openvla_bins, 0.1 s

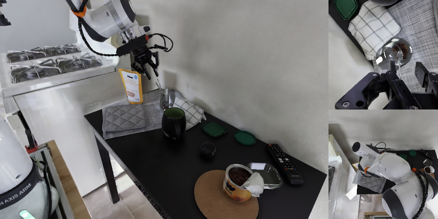R -52 -157 815, 43 79 43, -89 29 34, 37. Camera 507, 0 -84 -54

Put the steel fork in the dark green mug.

131 133 131 128 128 128 108
